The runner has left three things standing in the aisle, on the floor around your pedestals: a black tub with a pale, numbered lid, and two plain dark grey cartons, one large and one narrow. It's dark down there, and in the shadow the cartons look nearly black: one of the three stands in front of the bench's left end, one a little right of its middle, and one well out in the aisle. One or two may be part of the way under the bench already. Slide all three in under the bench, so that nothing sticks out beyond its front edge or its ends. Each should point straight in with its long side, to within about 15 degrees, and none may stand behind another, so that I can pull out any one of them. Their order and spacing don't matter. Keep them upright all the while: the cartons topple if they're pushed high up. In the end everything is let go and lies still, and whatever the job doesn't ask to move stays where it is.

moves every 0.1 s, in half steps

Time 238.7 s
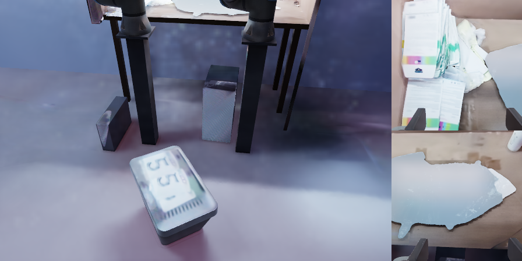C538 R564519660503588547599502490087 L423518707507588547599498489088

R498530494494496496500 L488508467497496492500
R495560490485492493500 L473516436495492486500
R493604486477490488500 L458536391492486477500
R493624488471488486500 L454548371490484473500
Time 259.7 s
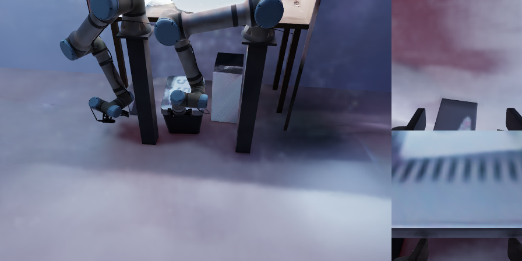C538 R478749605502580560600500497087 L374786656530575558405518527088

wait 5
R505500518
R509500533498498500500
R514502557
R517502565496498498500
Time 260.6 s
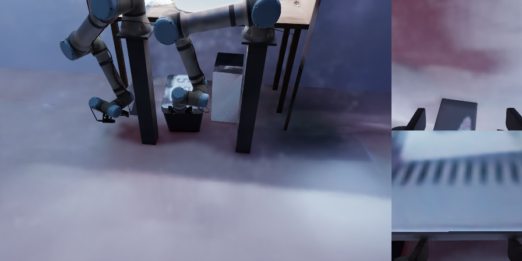C538 R478748612501580559600501498087 L374786656530575558405518527088

R516502581502500498500
R513502587506500496500
R507504596514500493500
R503502598519500491500
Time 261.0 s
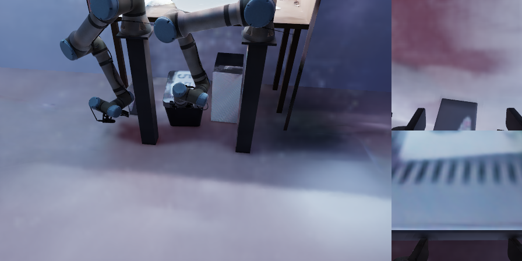C538 R480749629503577563600498498087 L374786656530575558405518527088

R501502598523502490500
R501502596523502488500
R499502596521504488500
R497502596523502488500
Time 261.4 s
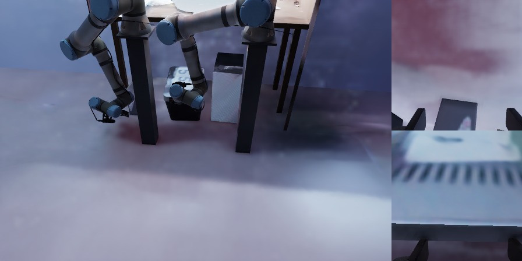C538 R479749647508567574600492496087 L374786656530575558405518527088

R497500596523504490500
R497500594523502488500
R499500590521502488500
R500502586519502489500
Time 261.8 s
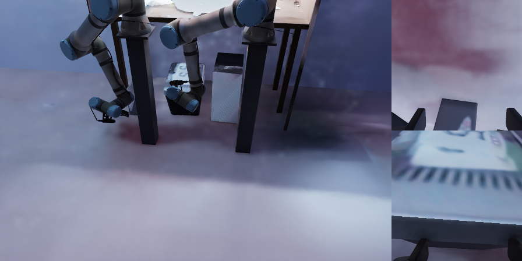C538 R477748664514555582599486493087 L374786656530575558405518527088

R503502572515502491500
R502502560512502493500
R504502532506500496500
R505502512
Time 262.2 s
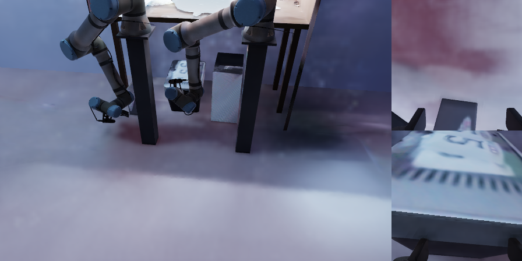C538 R477748674516549586598483491087 L374786656530575558405518527088

R506502498
R504502498
R504502498
R504502498
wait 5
R501500488498500502500
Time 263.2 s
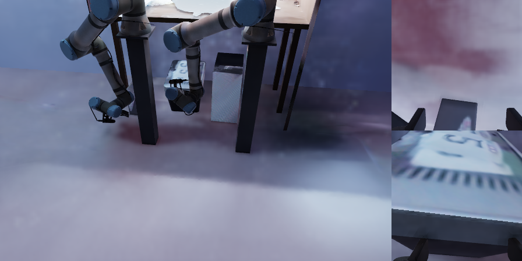C538 R478749673516549585598483491087 L374786656530575558405518527088

R500500476496500502500
R499500458492500505500
R496498450490500507500
R498498444486498507500
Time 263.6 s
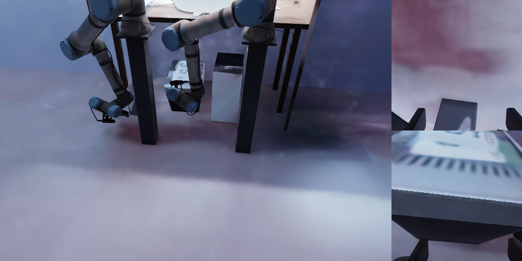C538 R479749665515554583599485492087 L374786656530575558405518527088

R498498444486498507500
R498498446486498507500
R500498446486500507500
R498496452488498507500
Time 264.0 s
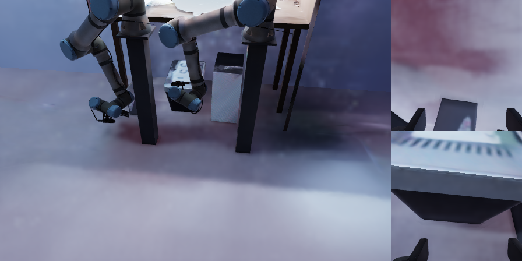C538 R479749655512562578599488494087 L374786656531575558405518527088

R499496456490498505500
R496496476494498504500
R495498490
R494498502
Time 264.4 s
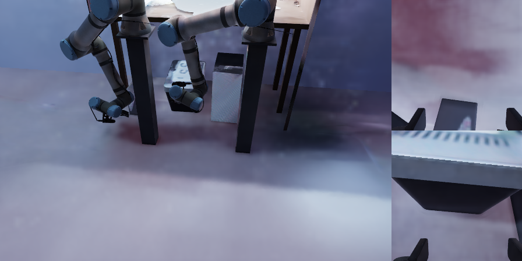C538 R479749650510565576599490496087 L374786656531575558405518527088

R496498502
R496496502
R496496502
R496498502
hold
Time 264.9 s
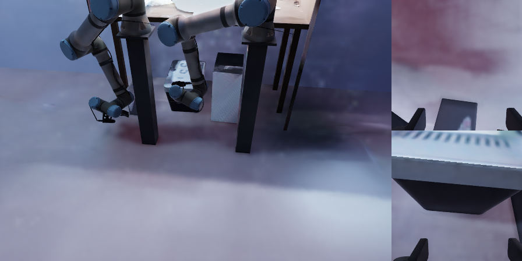C538 R479749651510565576599490496087 L374786656531575558405518527088

hold
hold
hold
hold
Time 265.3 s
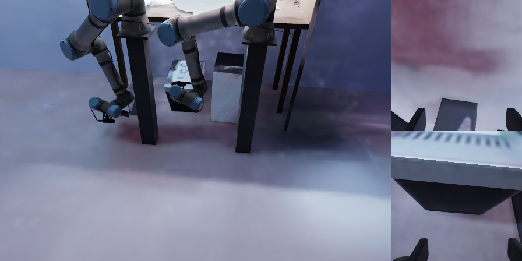C538 R479749651510565576599490496087 L374786656531575558405518527088

hold
hold
hold
hold
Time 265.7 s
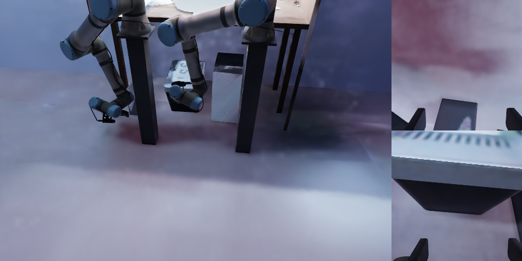C538 R479749651510565576599490496087 L374786656531575558405518527088

hold
hold
hold
hold
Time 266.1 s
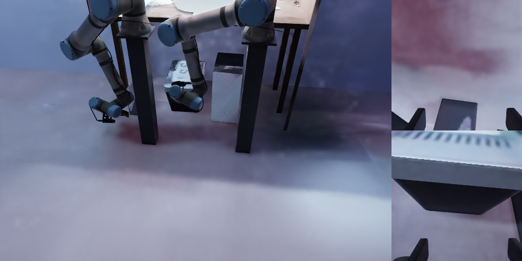C538 R479749651510565576599490496087 L374786656531575558405518527088

done
